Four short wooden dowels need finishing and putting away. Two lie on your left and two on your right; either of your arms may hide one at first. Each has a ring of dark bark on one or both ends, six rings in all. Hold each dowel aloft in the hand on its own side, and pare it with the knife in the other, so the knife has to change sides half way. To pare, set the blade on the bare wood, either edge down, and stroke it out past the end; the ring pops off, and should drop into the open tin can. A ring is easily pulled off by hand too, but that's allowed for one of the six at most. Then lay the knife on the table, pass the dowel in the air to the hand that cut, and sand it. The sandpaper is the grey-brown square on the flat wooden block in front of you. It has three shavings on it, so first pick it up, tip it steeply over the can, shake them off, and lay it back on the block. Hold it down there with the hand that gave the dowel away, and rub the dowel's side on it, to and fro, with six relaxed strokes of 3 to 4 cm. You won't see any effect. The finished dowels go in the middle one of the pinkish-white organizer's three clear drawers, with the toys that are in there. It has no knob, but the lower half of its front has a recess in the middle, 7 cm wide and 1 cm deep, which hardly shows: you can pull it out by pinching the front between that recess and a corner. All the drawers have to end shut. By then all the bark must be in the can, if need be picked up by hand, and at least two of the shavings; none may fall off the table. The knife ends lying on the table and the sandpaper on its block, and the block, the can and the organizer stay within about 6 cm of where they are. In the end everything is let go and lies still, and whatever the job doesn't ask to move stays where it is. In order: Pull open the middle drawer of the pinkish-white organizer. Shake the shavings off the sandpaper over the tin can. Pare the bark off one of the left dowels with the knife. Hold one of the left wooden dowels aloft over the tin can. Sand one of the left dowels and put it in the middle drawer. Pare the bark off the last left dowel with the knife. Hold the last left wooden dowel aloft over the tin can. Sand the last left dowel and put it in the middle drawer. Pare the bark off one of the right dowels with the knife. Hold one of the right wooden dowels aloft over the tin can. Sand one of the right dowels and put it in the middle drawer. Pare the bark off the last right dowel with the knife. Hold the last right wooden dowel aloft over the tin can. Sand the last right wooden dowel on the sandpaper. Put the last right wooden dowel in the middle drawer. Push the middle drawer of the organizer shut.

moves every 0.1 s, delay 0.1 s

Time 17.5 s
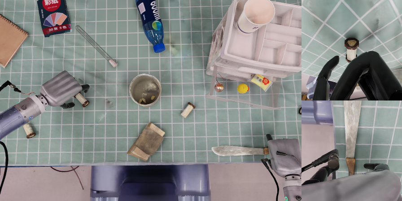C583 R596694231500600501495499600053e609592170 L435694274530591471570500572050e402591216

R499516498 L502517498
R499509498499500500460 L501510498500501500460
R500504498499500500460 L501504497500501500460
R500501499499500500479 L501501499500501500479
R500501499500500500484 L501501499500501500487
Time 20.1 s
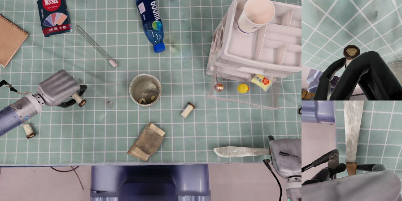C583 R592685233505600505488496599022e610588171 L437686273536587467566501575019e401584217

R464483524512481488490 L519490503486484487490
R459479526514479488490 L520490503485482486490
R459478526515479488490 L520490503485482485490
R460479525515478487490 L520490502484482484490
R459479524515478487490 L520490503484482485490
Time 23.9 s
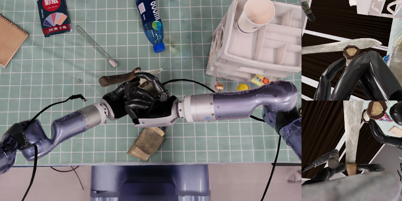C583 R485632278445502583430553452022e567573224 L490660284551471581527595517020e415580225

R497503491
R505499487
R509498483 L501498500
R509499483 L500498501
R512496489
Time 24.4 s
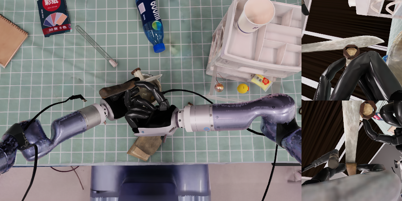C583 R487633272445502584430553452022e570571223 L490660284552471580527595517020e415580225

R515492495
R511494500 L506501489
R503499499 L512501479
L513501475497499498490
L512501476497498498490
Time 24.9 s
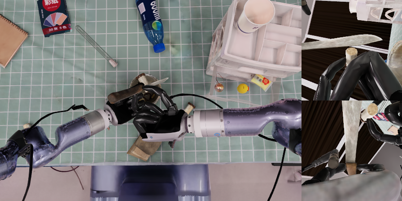C583 R491631271445502584429552452022e573569222 L494659278553470579527595518020e414581224

R496502498 L508501486
R493504496 L502503495
R491505494
R490504495
R491502502
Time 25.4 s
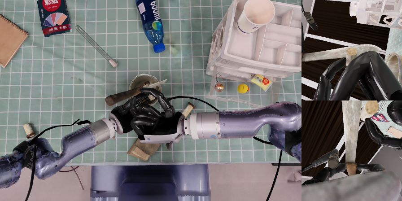C583 R489634270446502584429553453022e572570222 L496660274552471580527595517020e415581225

R490499507
R490497510
R490497510
R490497511
R490497511
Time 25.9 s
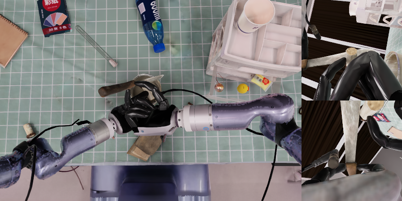C583 R485634275446503584429553453022e568573224 L496660274552470580527595517020e415581225

R498494512
R505491512
R504494507
hold
R499500498
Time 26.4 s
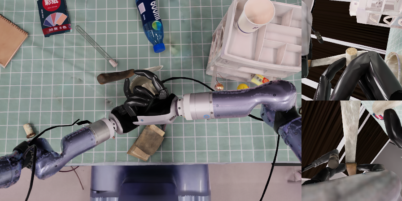C583 R486631280445502584429552453022e566575225 L496660274552470580527595517020e415581225

hold
hold
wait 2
R514502498495504503490 L496498498505503503490
R528504497491508506490 L493496496510507505490
R543508496486513509490 L488495497515509506490
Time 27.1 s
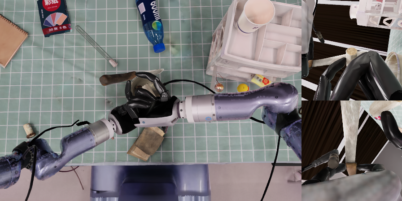C583 R491632279449506586425547453022e571575223 L496659273557467575525594522020e414581225

R548510494483517511490 L486494496520511508490
R548514489482519512490 L485497497521511509490
R546516487482519513490 L487498497522512510490
R544518486481519513490 L489499496523512510490
R542518485481520513490 L490499496522511510490
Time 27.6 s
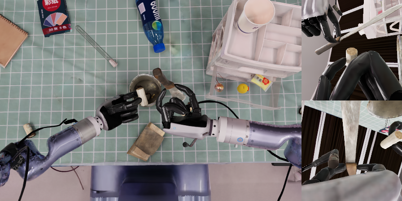C583 R514640273474528593406516469022e587579213 L490657270579456543517583553020e411581223

R540519483482520513490 L492501497522510510490
R539520483482520513490 L493502496523510510490
R538520482482520513490 L494502496522509511490
R537521481482521513490 L495502495522509511490
R537522480482521512490 L496501496522509511490
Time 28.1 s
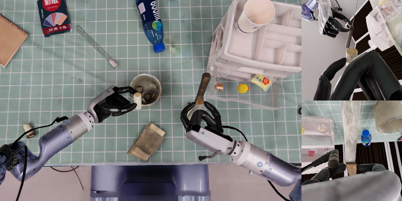C583 R533650264497555584401488504022e599585201 L488658267593464508515558580020e410583223

R536522480482521512490 L496502496522509511490
R536522479483521512490 L497502497522508511490
R535522479483521511490 L498502496523508512490
R534523479483522511490 L499502496522507512490
R534523478483522511490 L500502496522507511490
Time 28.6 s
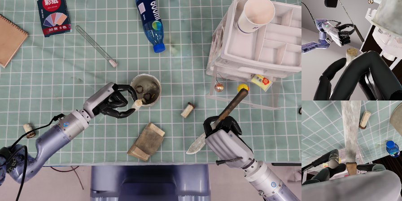C583 R551661254511579561414477545022e605588188 L487660264598491481520523595020e410585222

R533524478483522511490 L500502495522507511490
R533524479483522511490 L501502495522506512490
R531526479483523511490 L502502496522506513490
R531526481484523510490 L503502495521506513490
R528528482485523511490 L503501496522506512490
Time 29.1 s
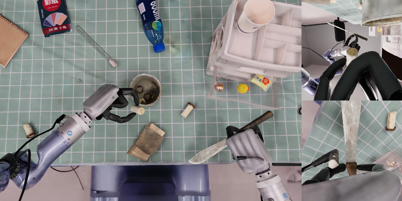C583 R567674244512595529444483581022e608589180 L487662262592527472532489594020e411586223

R527529483485523511490 L504501495522506512490
R521529485485522510490 L504501495522506513490
R518529488486521510490 L505501495521505514490
R510531493490515508490 L505501495521505514490
R506532497494509504490 L506501494521505513490
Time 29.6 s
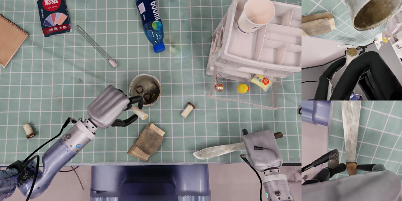C583 R578690237501600502479499598022e608593177 L489663260577561481549464579020e414588224

R500526499498503502490 L506501495520504513490
R499520500 L507500495519504513490
R499510500 L506500496516503510490
R499504498 L504500496512503508490
L502501497506501504490
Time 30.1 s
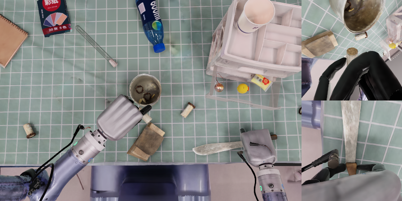C583 R578698237500600500482500598022e606599178 L492663258559581500564453561020e418591225

hold
hold
hold
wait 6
R500500500500500500527
R500500500500500500527
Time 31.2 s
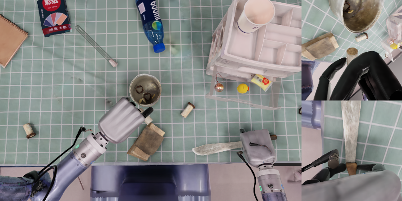C583 R578698237499600500482500598022e606599178 L492663258559581501564453561020e419592225

R500500500500500500514
R501500501500501500505
hold
hold
R500499502
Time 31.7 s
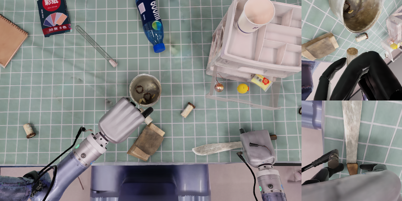C583 R578698237499600499482500598035e606598178 L492663258559581501564453561020e419592225

hold
hold
R498485501500499501536
R497471501500498502536
R489469507499494510518
R479474509497490518506
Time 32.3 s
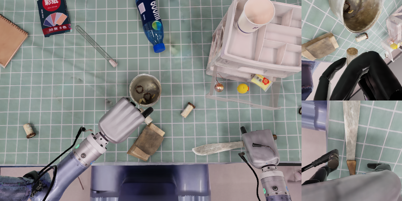C583 R575690238490600499480499598067e608591179 L492663258559581501564453561020e419592225

R471477514496487519500
R465480516496486518500
R458481519495486518500
R456481519494487518500
R453480521494488517500
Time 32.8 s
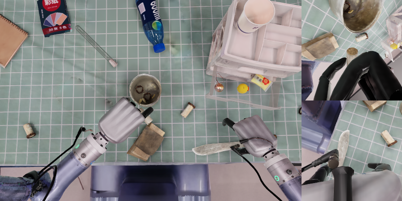C583 R554678246454587483462498592067e605580189 L492663258559581501564453561020e419592225

R451481521493488516500
R447481520491487516500
R445480521491487516500
R441481522490487516500
R439483521489487516500
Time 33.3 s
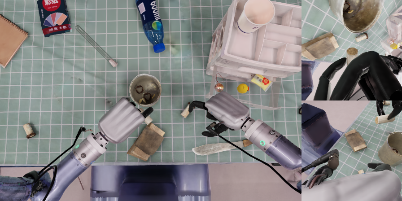C583 R527667257433561458446499584067e593580207 L492663258559581501564453561020e419592225

R439484517490487514500
R440485512490488513500
R451488506492490511500
R461490501495492508500
R480496499497496503500
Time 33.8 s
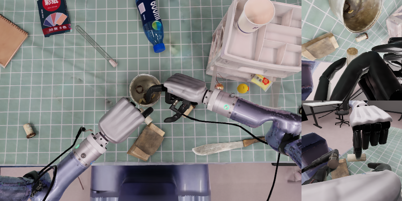C583 R499659262431536437433500574067e575588220 L492663258559581501564453561020e419592225

R494499499
R501502500
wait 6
R496504497
R491508495
R489509493
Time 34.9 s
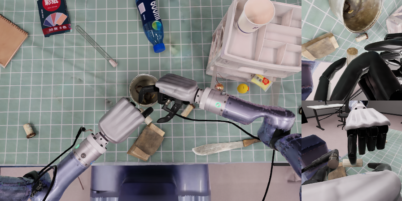C583 R496661261432536436431500573067e572590221 L492663258559581501564453561020e419592225

R490508493
R494504496500501501460
R497500499500501501460
R499498501500500501460
R500499501500500501460
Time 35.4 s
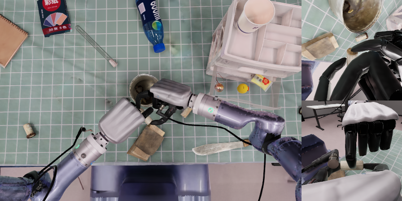C583 R494663259432536436431500573049e571592221 L492663258559581501564453561020e419592225

R500499501500500501460
R500499500500500501460
hold
hold
hold
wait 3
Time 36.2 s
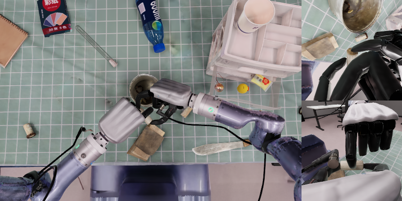C583 R494663259432535436431499573049e571593221 L492663258559581501564453561020e419592225

L499500500499500500529
L499500500499500500529
L500500500500500501517
L501499500500501500506
hold
hold
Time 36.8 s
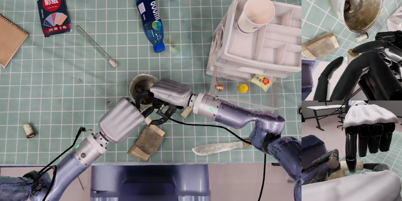C583 R494662259432535436431499573049e571593221 L492663258559581500564453561036e418591225

hold
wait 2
L496491495499499500500
L492482490497497499500
R504506497503503495490 L491489486489492497500
R509513493506507491490 L491501483481487496500
